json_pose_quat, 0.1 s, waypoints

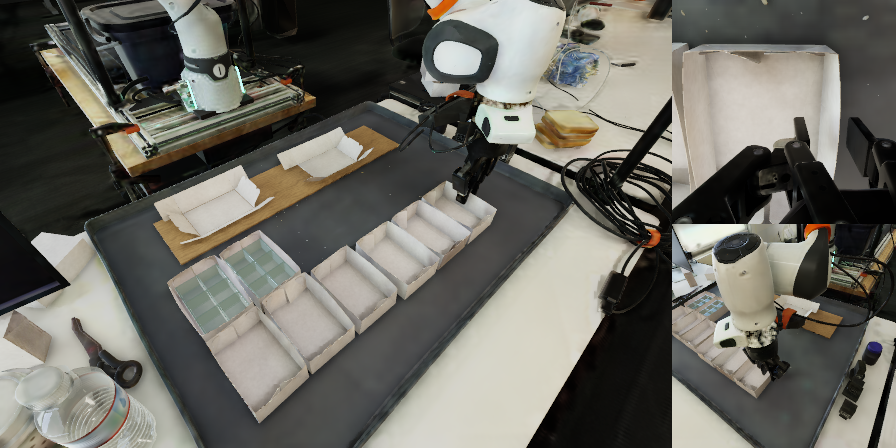R 717 184 29, -1 1 -100, 0 100 1, 32. Camera 919 -362 469, -52 47 -72, 66 75 1
{"arm": {"position": [0.717, 0.184, 0.029], "rotation": [0.003, -0.001, -1.000, -0.006], "gripper": 0.032}}

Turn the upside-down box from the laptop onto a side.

{"arm": {"position": [0.716, 0.184, 0.044], "rotation": [0.005, -0.002, -1.000, -0.005]}}
